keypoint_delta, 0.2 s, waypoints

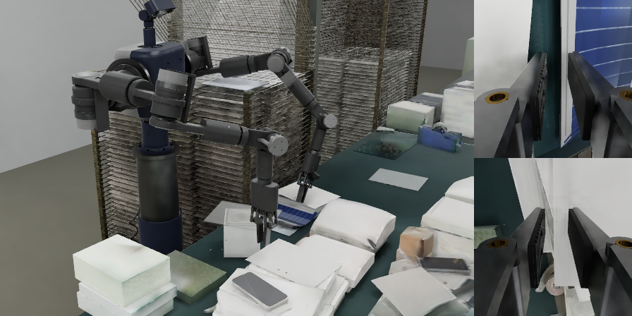R 83 790 1424, 0 100 0, 75 0 -66, 18. L 267 901 1972, -29 89 -36, -55 -46 -70, 16. Camera 951, 0 34 94, 100 0 0

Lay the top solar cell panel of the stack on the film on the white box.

R501501501497500502504500496 L499503499498498496503502503
